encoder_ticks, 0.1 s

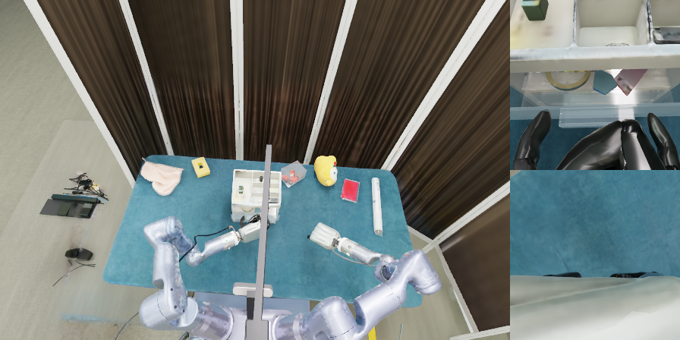R joints 35 -56 5 -89 -122 48 -5, 361 -248 150, 0 0 -100, 45 89 0, 30, tips -5 97 110, -20 125 137, -23 80 86, -37 79 75, -49 78 59. L joints -69 -94 14 -83 75 71 89, 435 30 169, 71 3 -70, 5 -100 0, 90, tips 31 77 130, 42 152 135, 40 80 83, 47 80 63, 64 78 56. Camera -137 0 1352, 57 4 -82, 9 -100 2
2449,1408,2108,1040,656,2594,1994,30,-5,97,110,-20,125,137,-23,80,86,-37,79,75,-49,78,59,1258,983,2207,1106,2899,2855,3057,90,31,77,130,42,152,135,40,80,83,47,80,63,64,78,56

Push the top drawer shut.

2449,1408,2108,1040,656,2594,1994,36,-5,97,110,-20,124,137,-23,80,86,-37,79,75,-49,78,59,1242,982,2203,1173,2909,2833,2994,96,30,77,129,42,152,135,40,80,83,47,80,63,64,78,56
